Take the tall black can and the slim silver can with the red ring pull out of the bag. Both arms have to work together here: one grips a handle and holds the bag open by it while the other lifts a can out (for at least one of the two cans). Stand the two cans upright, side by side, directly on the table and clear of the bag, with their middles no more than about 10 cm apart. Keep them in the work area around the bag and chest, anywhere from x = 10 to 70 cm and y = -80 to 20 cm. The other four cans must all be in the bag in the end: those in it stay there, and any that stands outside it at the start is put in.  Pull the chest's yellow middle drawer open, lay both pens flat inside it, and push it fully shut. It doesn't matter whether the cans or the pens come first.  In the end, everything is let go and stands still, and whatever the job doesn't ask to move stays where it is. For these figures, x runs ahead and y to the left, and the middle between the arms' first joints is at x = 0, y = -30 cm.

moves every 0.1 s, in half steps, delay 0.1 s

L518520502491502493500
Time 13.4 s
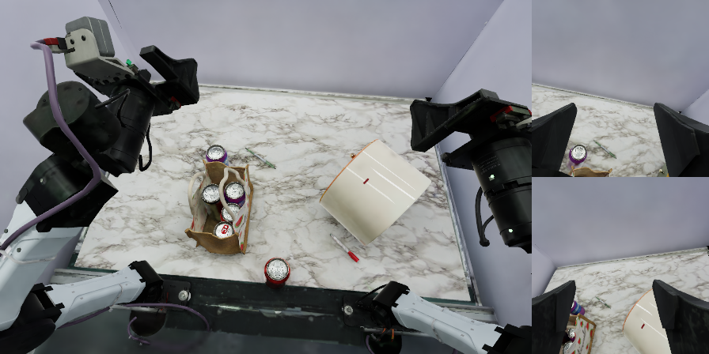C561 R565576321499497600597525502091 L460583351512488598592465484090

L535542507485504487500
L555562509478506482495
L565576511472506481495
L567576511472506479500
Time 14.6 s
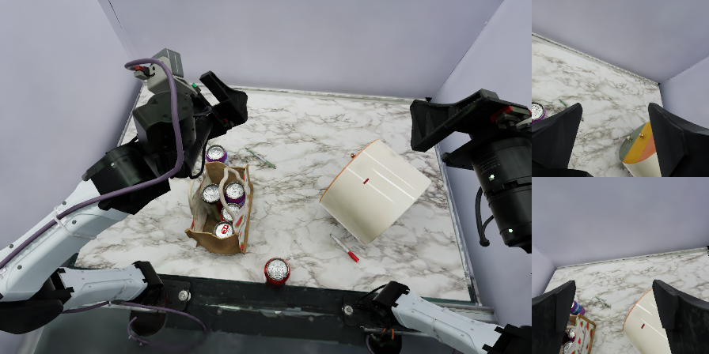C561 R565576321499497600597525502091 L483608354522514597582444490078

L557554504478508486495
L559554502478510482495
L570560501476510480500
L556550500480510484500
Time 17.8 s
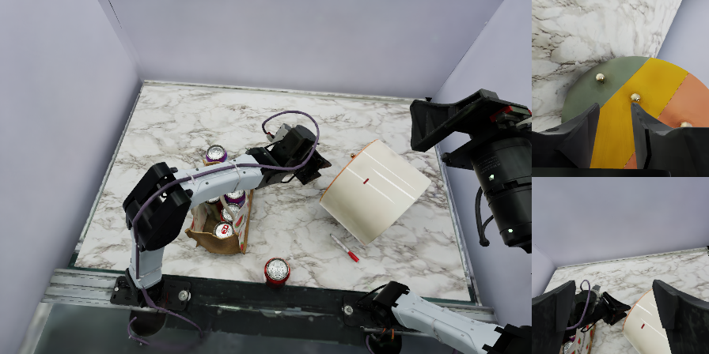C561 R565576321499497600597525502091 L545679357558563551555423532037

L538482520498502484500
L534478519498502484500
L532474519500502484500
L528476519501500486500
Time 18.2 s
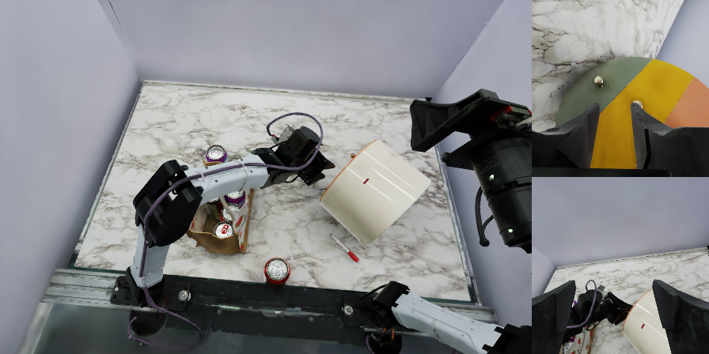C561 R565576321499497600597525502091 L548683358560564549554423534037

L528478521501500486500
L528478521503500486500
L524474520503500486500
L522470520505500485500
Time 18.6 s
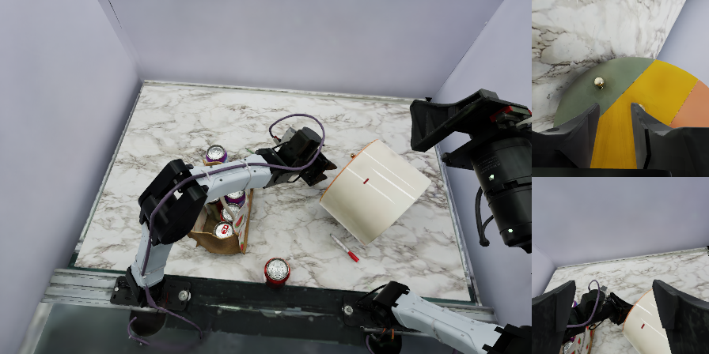C561 R565576321499497600597525502091 L550685358561564547554423536037

L520464520505500487500
L518462520505500487500
L518464520505500487500
L514468519505498489500
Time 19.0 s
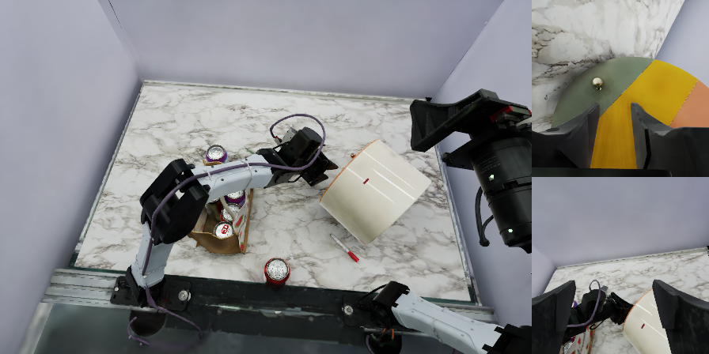C561 R565576321499497600597525502091 L551684358562564547553423535037

L512472517505498489500
L507482513503498494500
L503490510
L502496504
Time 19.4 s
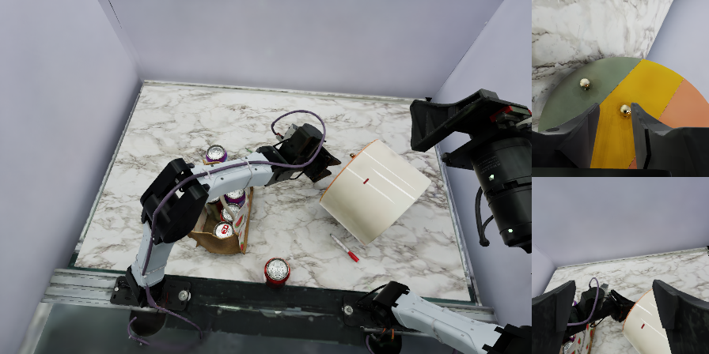C561 R565576321499497600597525502091 L552681360564560548549420534037

hold
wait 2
L510504497
L522506496
L535508492
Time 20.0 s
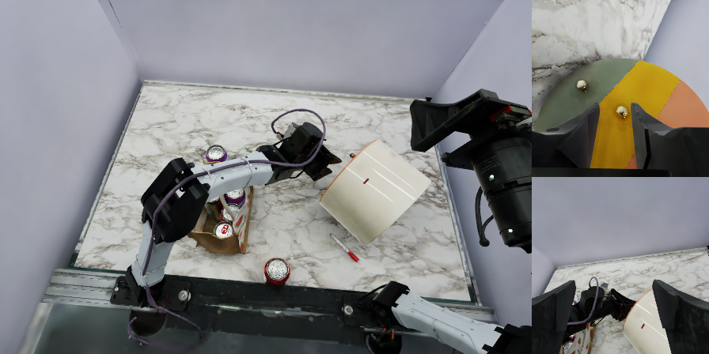C561 R565576321499497600597525502091 L553680361564559549549420534037

L547510485
L542508476
L535508464
L515510470499500506500
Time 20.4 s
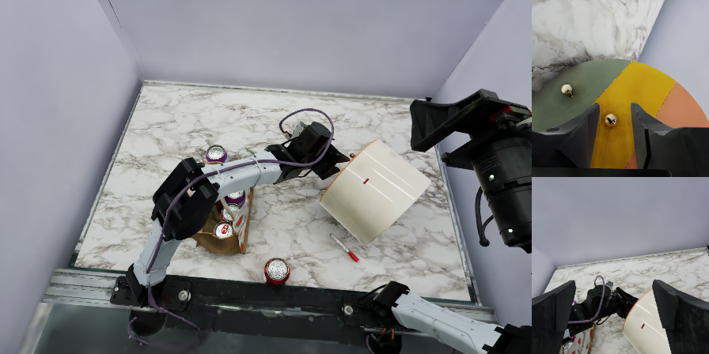C561 R565576321499497600597525502091 L559680361566558548547418534037

L504510481499498506500
L497510492499496506500
L495510494499496506500
L495510494499496508463
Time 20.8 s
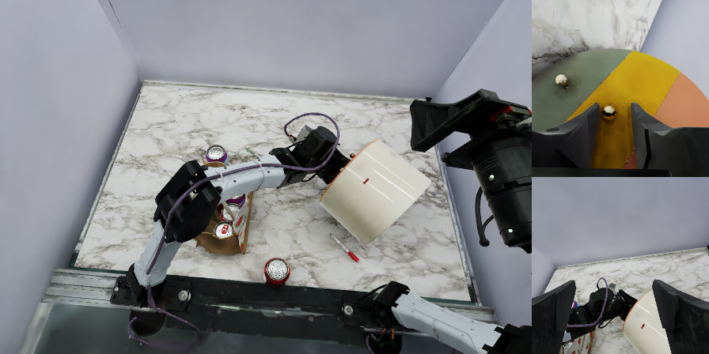C561 R565576321499497600597525502091 L562680358567557547547418533037

L495510492501496508463
L498506496501498506477
L498494500504498502487
L498494500504498502487
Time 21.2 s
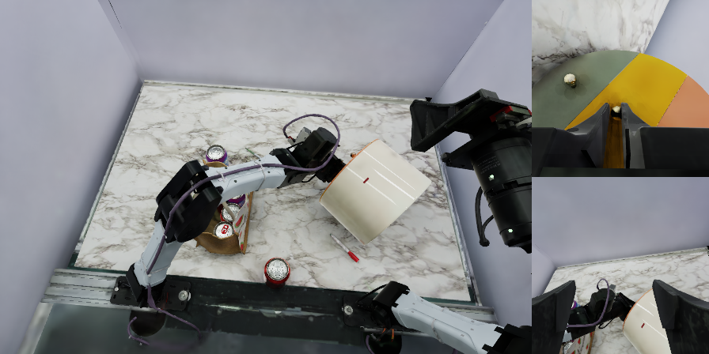C561 R565576321499497600597525502091 L561682358565560547548420535014

L498494500502498502487
L492494505
L487494511502502500490
L473494527
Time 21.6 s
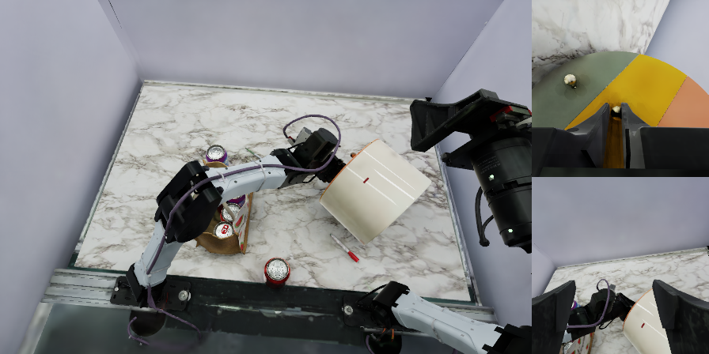C561 R565576321499497600597525502091 L561682358564560548549420535014

L460494538502506500490
L442492558502506500490
L425492574502506500490
L436492559
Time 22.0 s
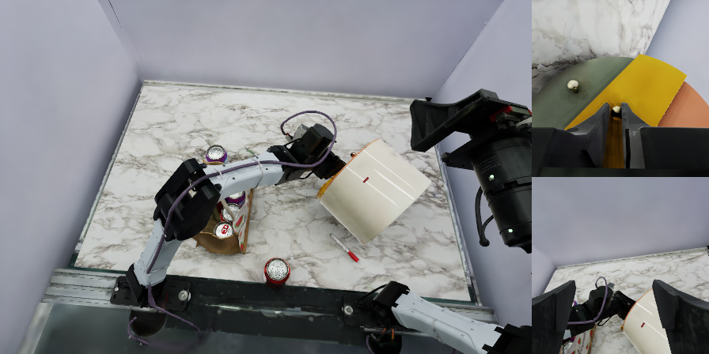C561 R565576321499497600597525502091 L558682362565560547549420535014

L437494555
L444494544
L446494540
L455494529
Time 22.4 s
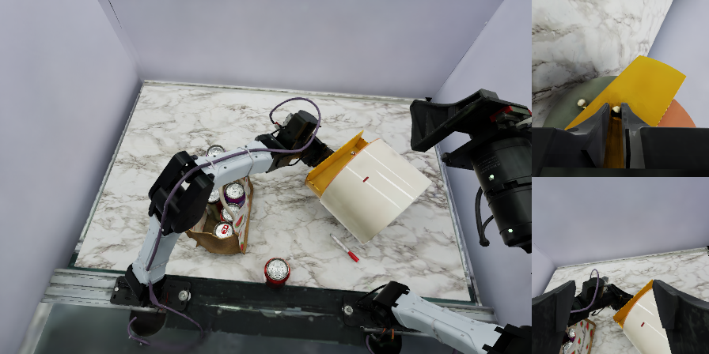C561 R565576321499497600597525502091 L551682371564560548549420534014

L458494526498504500490
L464494520
L466494520
L466494520
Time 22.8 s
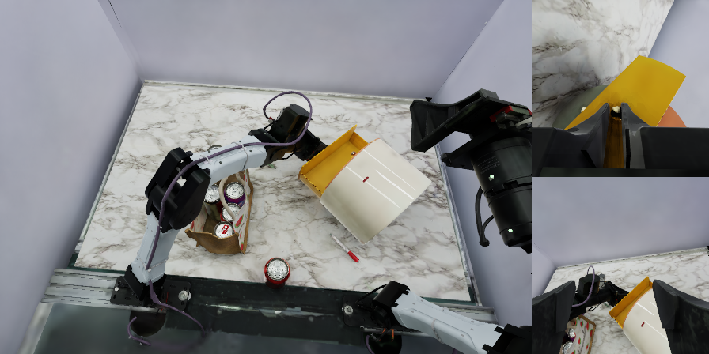C561 R565576321499497600597525502091 L547681376564559549548419534014

L466494520
L470494517
L471494515498504500490
L473494515
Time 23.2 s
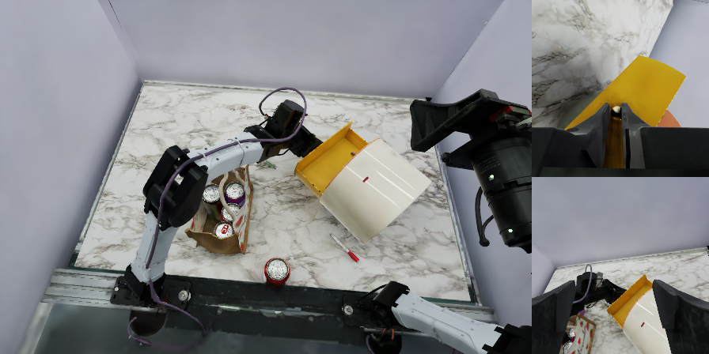C561 R565576321499497600597525502091 L544681379564559549548420535014

L475494513
L479494508
L481494506
L484494504
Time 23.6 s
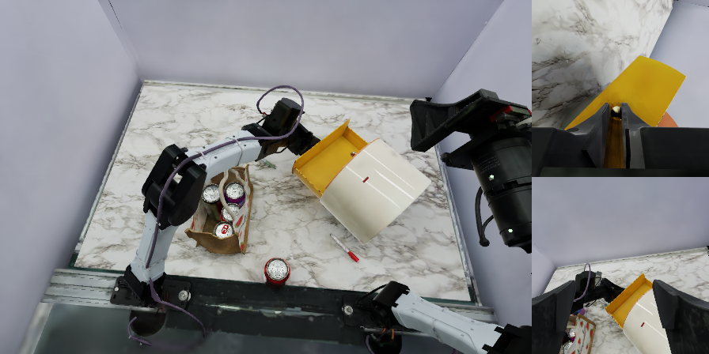C561 R565576321499497600597525502091 L543681380563559549548420535014

L484494502
L484494504
L486496501
L490496497
L497496492
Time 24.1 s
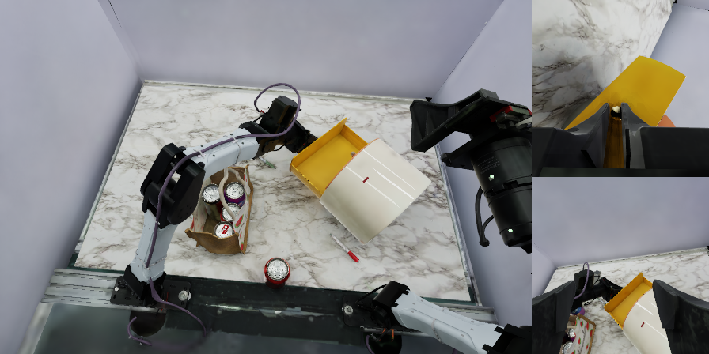C561 R565576321499497600597525502091 L541681382563559550548420535014

L503496488
L503496488
L503496488
L503496488
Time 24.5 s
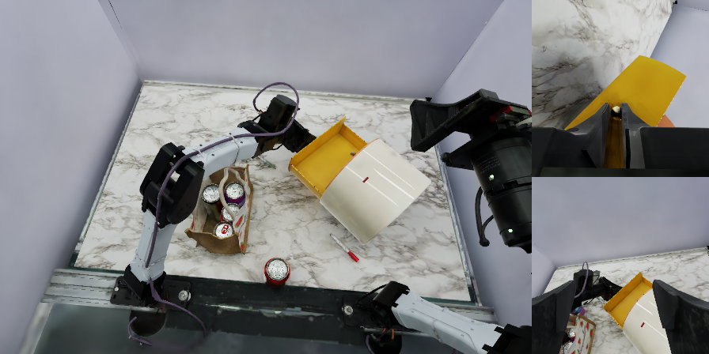C561 R565576321499497600597525502091 L540681382563560549548420535014

L505496489
L505496493
L506496495
L504496496
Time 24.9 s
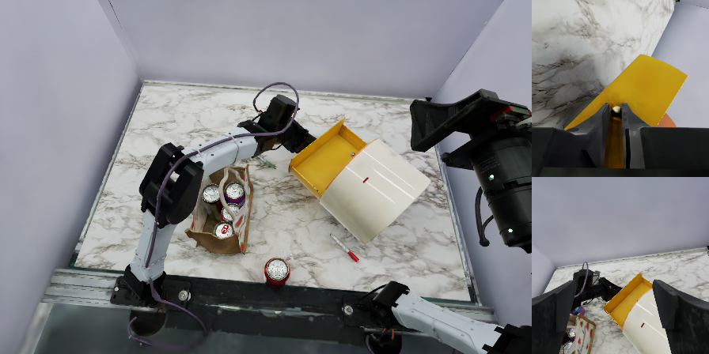C561 R565576321499497600597525502091 L540681381564561548549420536014

L504496498
L502496500
L502496500
L502496500
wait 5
L500496502502500498517
L500496502502500498517
L502496502502500498515
L501502506
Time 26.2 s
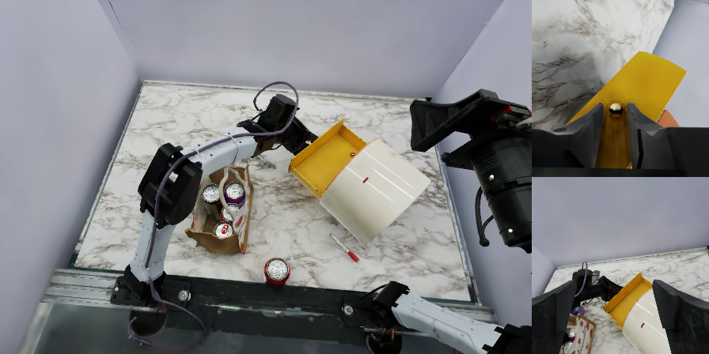C561 R565576321499497600597525502091 L540680381565560547550420533029

L501512508496494498500
L501514506496494498500
L501514506496494498500
L484508506496496500500
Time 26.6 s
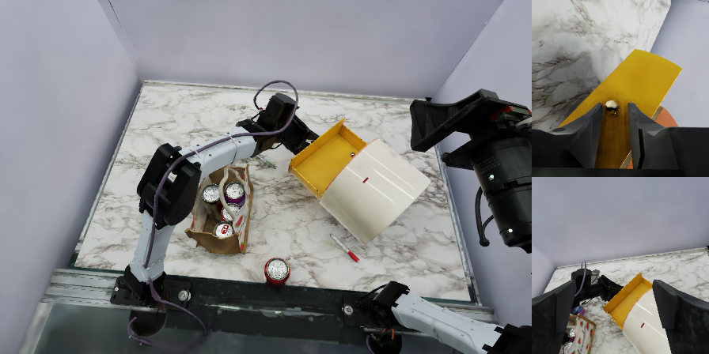C561 R565576321499497600597525502091 L540679381565559548549419532030

L468500503
L440500504497498512500
L416490506500498520500
L415478511502498520500
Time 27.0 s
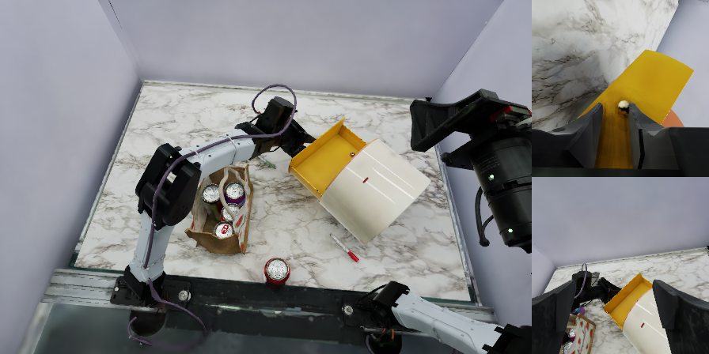C561 R565576321499497600597525502091 L537681379564561547551421535030

L407494513505496532500
L408516509506494544500
L414540505505494554500
L414550507504492562500
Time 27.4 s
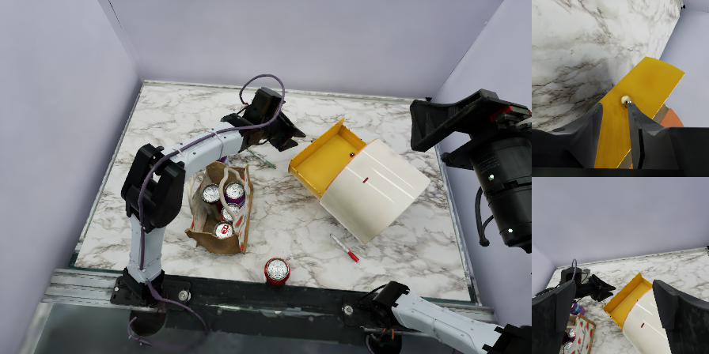C561 R565576321499497600597525502091 L527678381557566550558425532030

L417548512506492564500
L421538516508492563500
L430540519510494563505
L431552515509494565505
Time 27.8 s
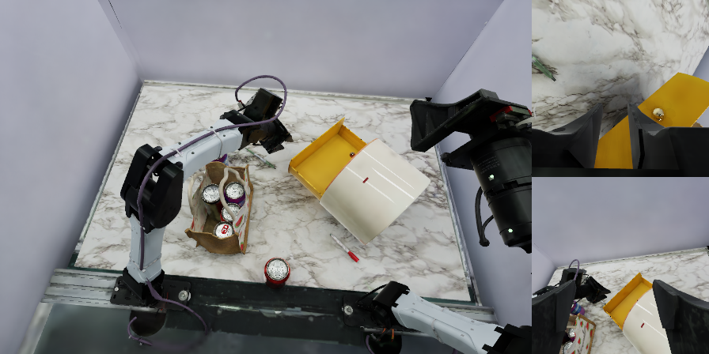C561 R565576321499497600597525502091 L517683382538575554573440532030

L433566511507494568500
L434576507503494568500
L434576507503492570500
L435570511505492570500
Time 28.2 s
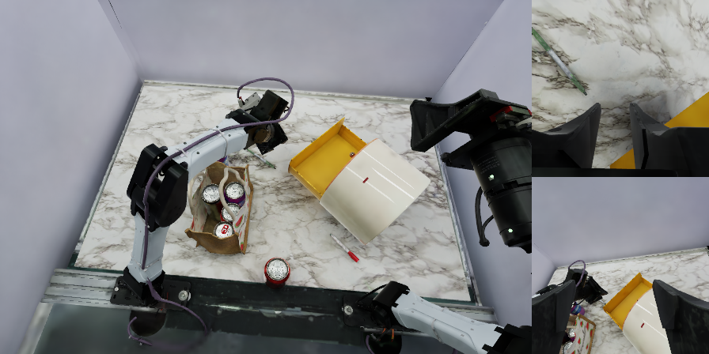C561 R565576321499497600597525502091 L511688384518579558585458531034

L437562510505492566500
L441556508504494560500
L444548508503494554500
L452534505502496542500
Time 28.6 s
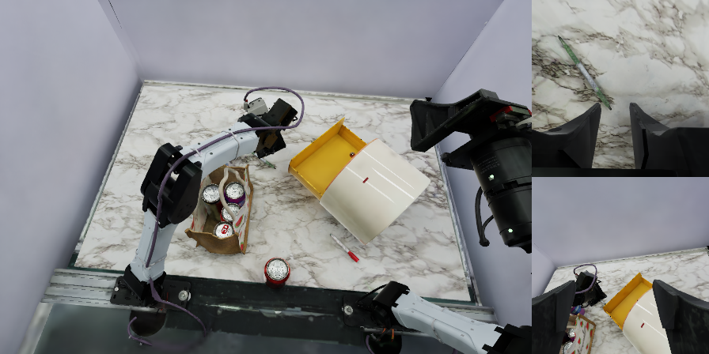C561 R565576321499497600597525502091 L505696385498579561592477532034

L460530506502496538500
L464526504501496534500
L466530503501496534500
L466534501499496534500
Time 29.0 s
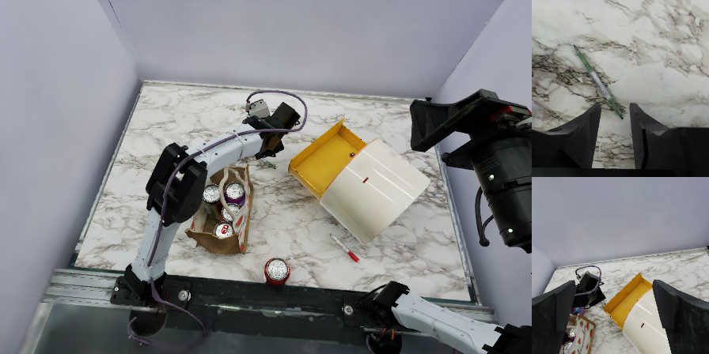C561 R565576321499497600597525502091 L502698386490577563594486532034

L466536501498496536500
L466532501499496534500
L470524501499498530500
L472518497498498524500
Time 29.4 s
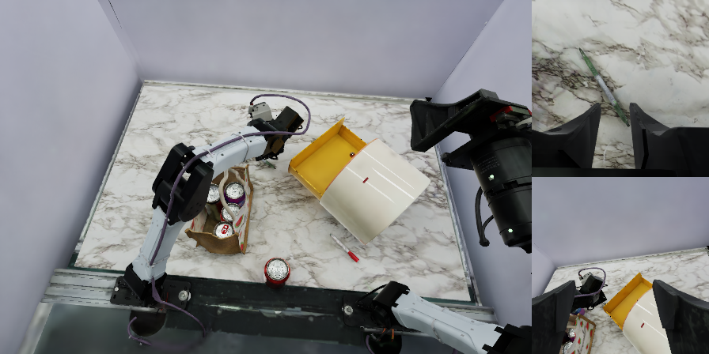C561 R565576321499497600597525502091 L501701386483576563594493533034

L474516499496498522500
L474516499496498521500
L476516498496498519500
L478516498496498517500
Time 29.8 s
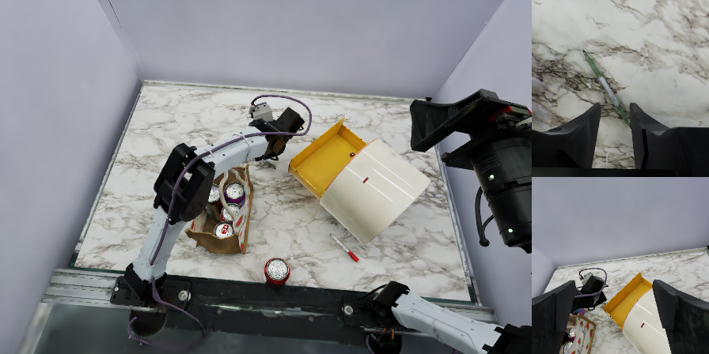C561 R565576321499497600597525502091 L500701386480575563594497533034

L483512496497498512500
L490504499499498506500
L496498500
L502496502
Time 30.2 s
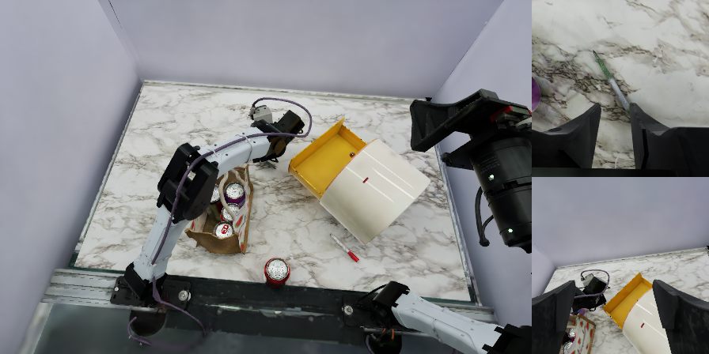C561 R565576321499497600597525502091 L497703385475574562594504534034

L504496502
hold
hold
hold
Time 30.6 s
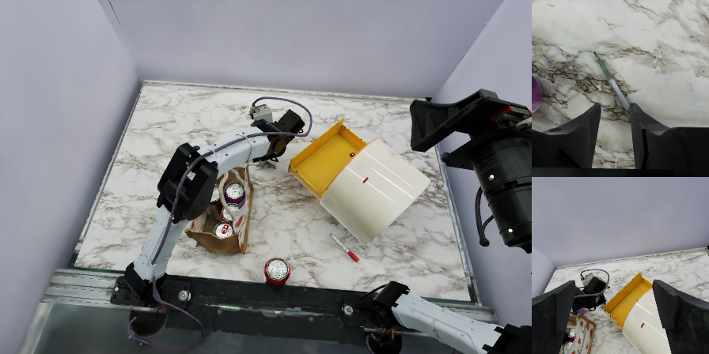C561 R565576321499497600597525502091 L497703386474574562594504534034

L503510506
L503520512502498498500
L504530516
L504536520
L506532519
L504522520504498496500
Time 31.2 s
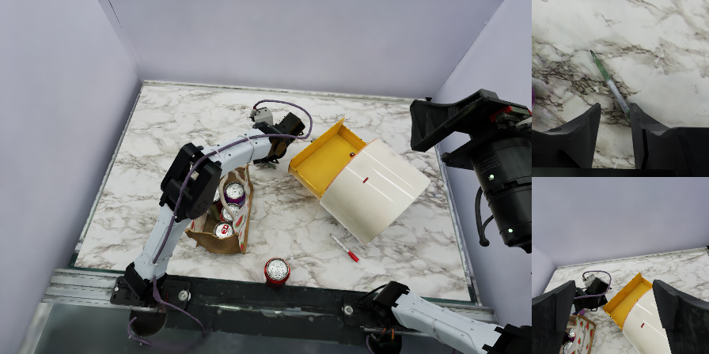C561 R565576321499497600597525502091 L498707386474575561594505534034

L502518516504498496500
L499518514504498496500
L497520512
L493526509
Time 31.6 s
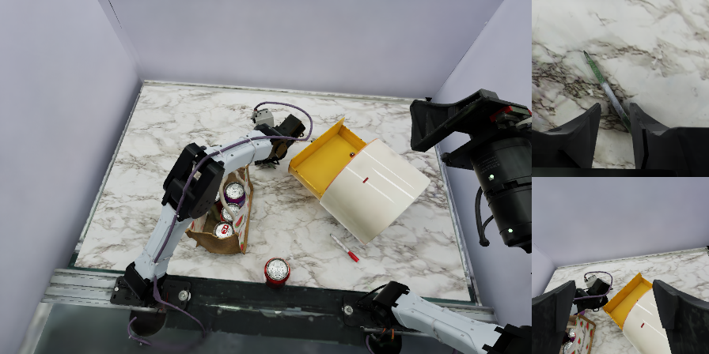C561 R565576321499497600597525502091 L499709387475574562594504534034

L490528505
L488530503
L488524503
L488522503
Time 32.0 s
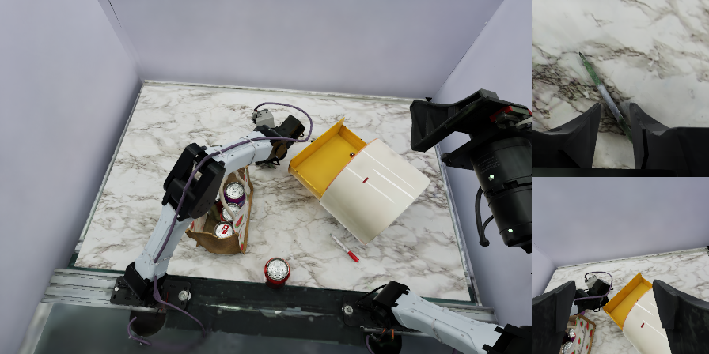C561 R565576321499497600597525502091 L499710388476574563594502534034

L486520501
L486518501498498502495
L486516501496498502495
L490510503498498500490
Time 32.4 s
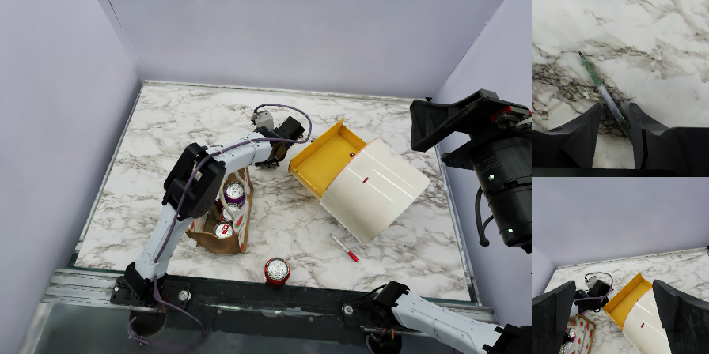C561 R565576321499497600597525502091 L499711388475574563594502534032

L494508501498498500490
L496508498498498502490
L498508496496500502490
L497506494496500502490
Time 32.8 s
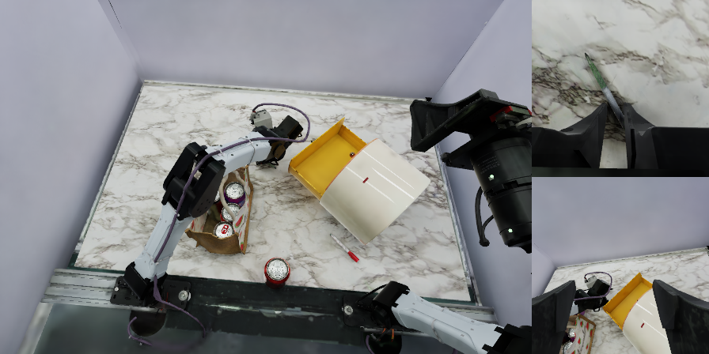C561 R565576321499497600597525502091 L498711389475574563594502535019

L497506494496500502492
L495506494496500502494
L495506494496500502495
L495506494496500502495
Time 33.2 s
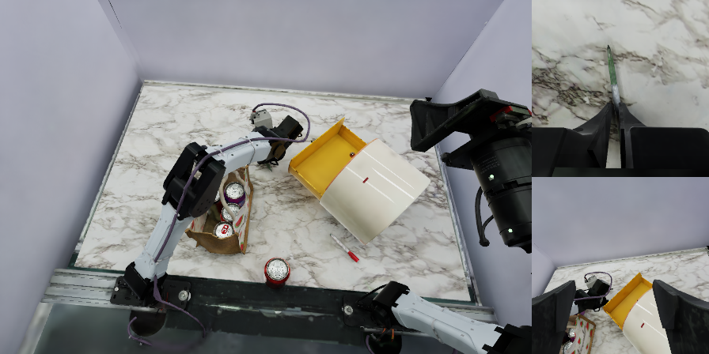C561 R565576321499497600597525502091 L498711389475573563594501535008

L497506494496500502495
L497506494496500502495
L498506496498500502495
L498506496498500500505
